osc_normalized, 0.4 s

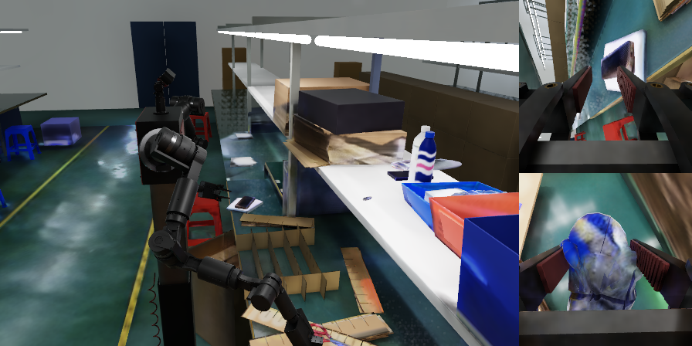R 455 -802 77, 45 -17 -88, -41 -91 -3, 69. L 237 545 133, 73 53 -42, -23 -39 -89, 35. Camera 125 -1705 1094, 13 93 -34, 99 -14 0

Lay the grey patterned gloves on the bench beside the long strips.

[0.158, -0.079, -0.227, 0.000, 0.000, 0.000, -0.56, 0.000, 0.000, 0.000, 0.000, 0.000, 0.000, 0.15]
